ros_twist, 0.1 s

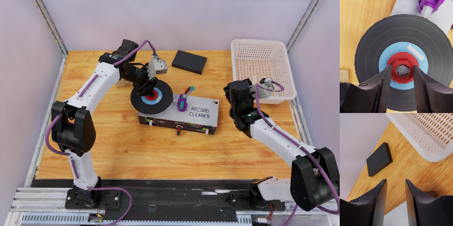R 396 -227 197, 89 -28 -35, -45 -55 -70, 27. L 388 94 183, 16 -67 -73, -97 -23 -1, 32. Camera -171 17 974, 50 1 -87, 1 -100 0

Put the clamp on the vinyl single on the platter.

right_twist: {linear: {x: 0.000, y: 0.000, z: 0.000}, angular: {x: 0.00, y: 0.00, z: 0.00}}
right_gripper: {position: 0.028}
left_twist: {linear: {x: 0.073, y: -0.013, z: 0.008}, angular: {x: -0.03, y: -0.10, z: -0.86}}
left_gripper: {position: 0.000}
